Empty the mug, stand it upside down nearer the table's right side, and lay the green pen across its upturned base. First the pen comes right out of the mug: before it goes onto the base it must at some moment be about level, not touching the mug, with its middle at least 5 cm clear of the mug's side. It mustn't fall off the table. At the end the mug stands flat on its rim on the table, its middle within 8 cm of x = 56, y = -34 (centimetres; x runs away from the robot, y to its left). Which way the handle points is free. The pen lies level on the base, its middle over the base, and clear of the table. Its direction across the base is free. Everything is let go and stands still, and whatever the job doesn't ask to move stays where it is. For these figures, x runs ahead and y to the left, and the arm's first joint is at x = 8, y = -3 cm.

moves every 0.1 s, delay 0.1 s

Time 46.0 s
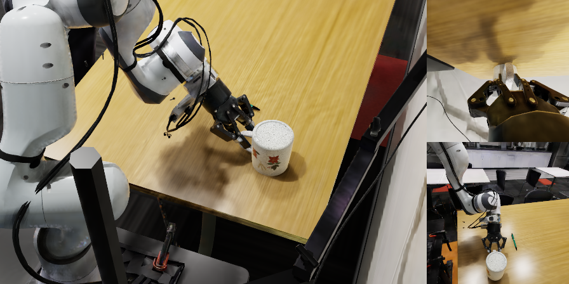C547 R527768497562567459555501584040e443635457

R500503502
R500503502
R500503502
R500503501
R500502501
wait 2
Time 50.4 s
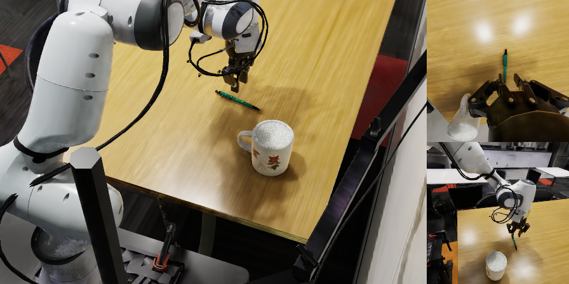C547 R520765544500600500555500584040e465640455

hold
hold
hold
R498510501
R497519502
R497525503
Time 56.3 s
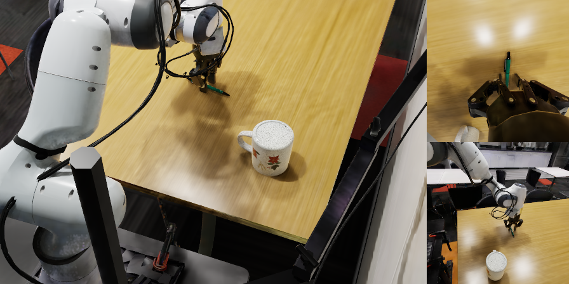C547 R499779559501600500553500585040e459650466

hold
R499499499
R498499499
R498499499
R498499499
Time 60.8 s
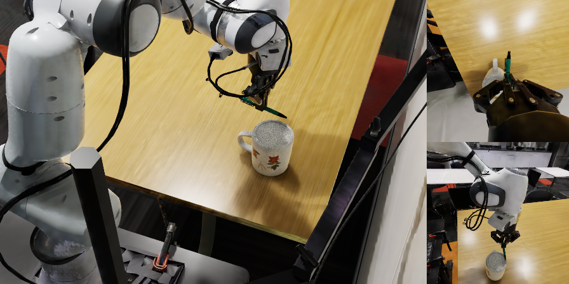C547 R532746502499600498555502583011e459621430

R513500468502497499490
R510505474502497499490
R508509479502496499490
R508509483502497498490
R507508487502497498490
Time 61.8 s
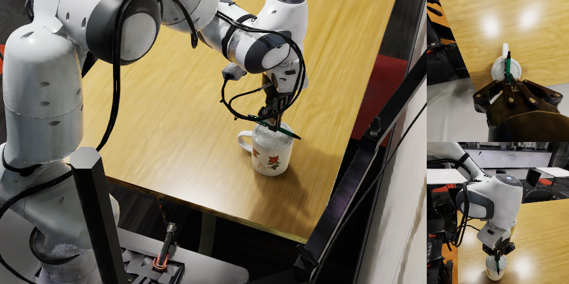C547 R538749490499600498555503584011e460620426

R503512499502497498490
R504511500502498498490
R504509501502498498490
R504507501502498499490
R504506501503498499490
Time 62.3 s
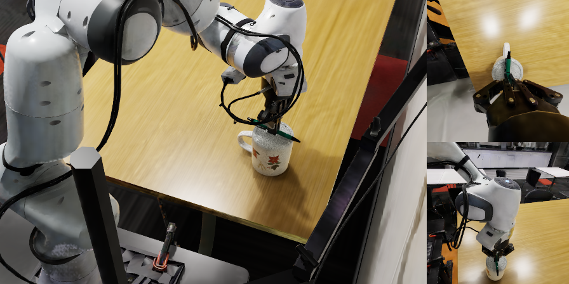C547 R537750489499600497555503584011e461620427

R504505501503498498490
R504505501503498498490
R503505500
R501504500
hold
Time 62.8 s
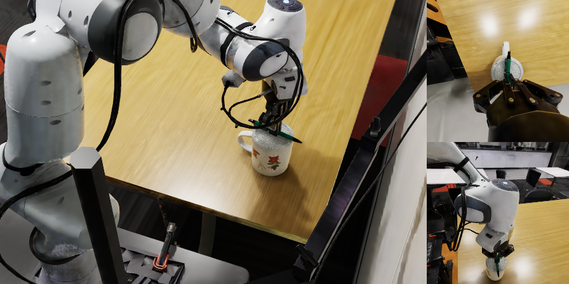C547 R539752489500600500553500585011e461620427

hold
R499499502
R499499501
hold
hold
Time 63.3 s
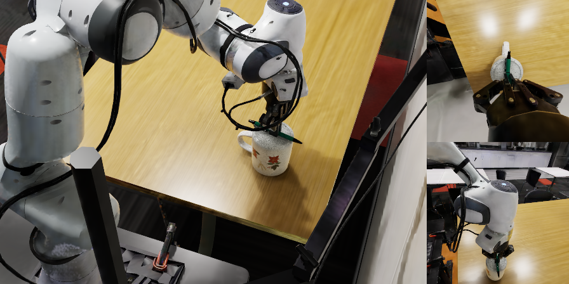C547 R538752490500600500553500585011e461620427

hold
hold
R500499500500500501525
R500499500500500501525
R500499500500500500524
R500499500499500500515
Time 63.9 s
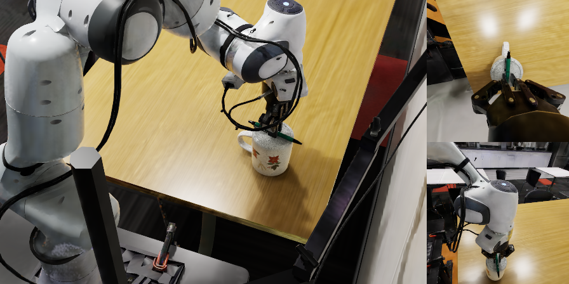C547 R538752490500600500553500585032e461620427

R500499500499500500506
hold
hold
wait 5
R500488499
R500477499
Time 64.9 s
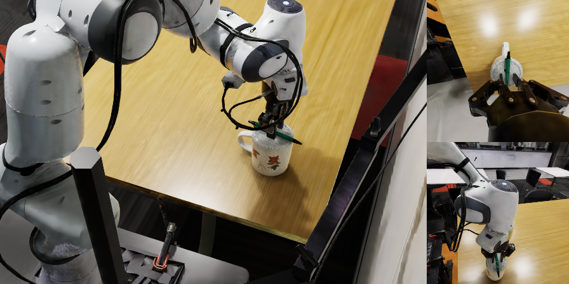C547 R539751490500600499552500585035e460620426

R500455499
R499436499
R498446499
R496464498
R495485498
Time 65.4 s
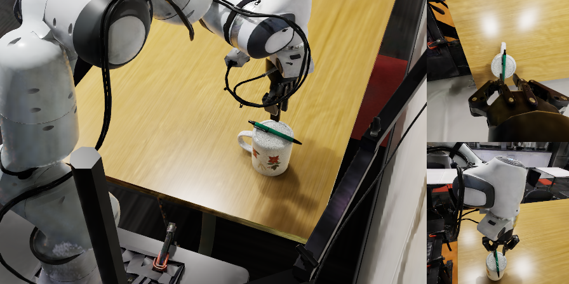C547 R539734490500600500552500585035e457617422

R496499498
R497504499
R497505499
R498504499
R499503499
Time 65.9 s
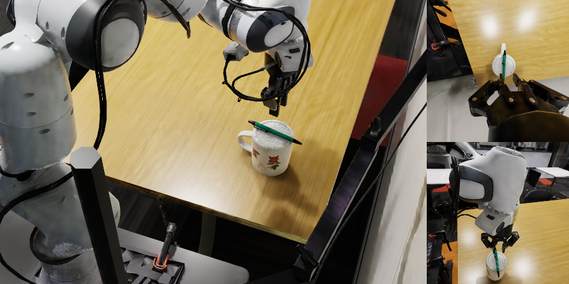C547 R538734490500600499553501585035e456616420

hold
hold
hold
hold
hold
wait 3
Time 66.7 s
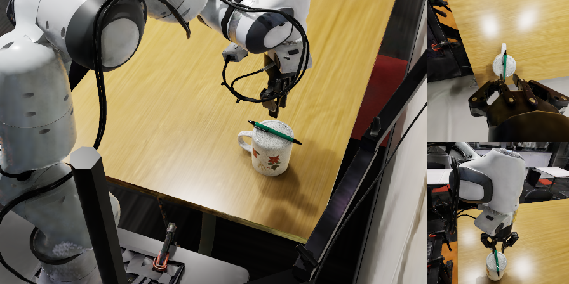C547 R539734490500600499553500585035e456616420

hold
hold
hold
hold
hold
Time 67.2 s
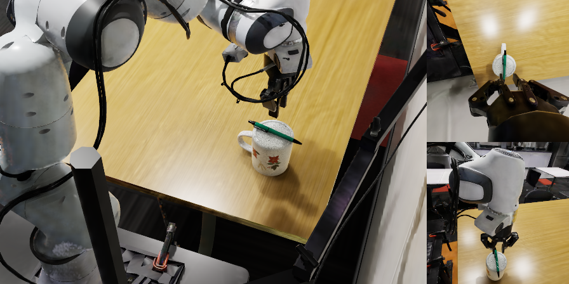C547 R539734490500600499553500585035e456616420

hold
hold
hold
hold
hold
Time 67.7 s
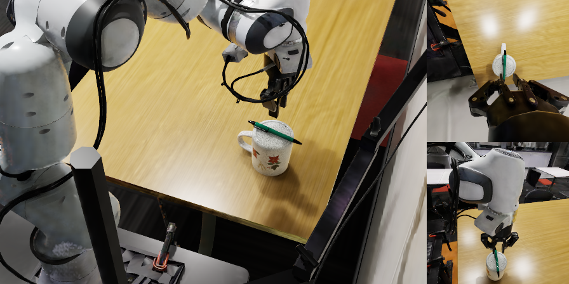C547 R539734490500600499553500585035e456616420

hold
hold
hold
hold
hold
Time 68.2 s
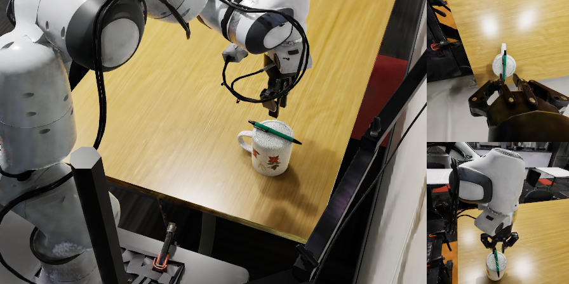C547 R539734490500600499553500585035e456616420

done
